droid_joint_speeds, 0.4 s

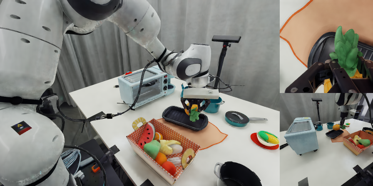R joints 24 32 -27 -108 19 137 -51, 636 -25 107, 1 -3 -100, -61 79 -3, 35. Camera 100 -338 561, 50 73 -48, 80 -60 -8

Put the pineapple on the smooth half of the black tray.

[-0.02, 0.04, 0.02, 0.02, 0.02, 0.03, -0.01, 1.00]
